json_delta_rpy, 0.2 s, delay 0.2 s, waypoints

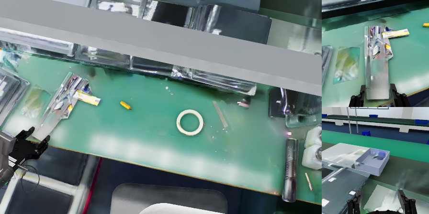R 471 -339 290, 94 26 -22, 26 -96 0, 70. L 296 412 18, 78 -34 -52, -40 -91 -2, 47. Camera 101 33 1089, 28 2 -96, 8 -100 0

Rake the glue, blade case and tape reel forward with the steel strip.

{"left": {"position": {"x": -10.1, "y": 6.3, "z": 0.1}, "rotation": {"roll": 0.0, "pitch": 0.1, "yaw": 0.1}, "grip": 0.05}}
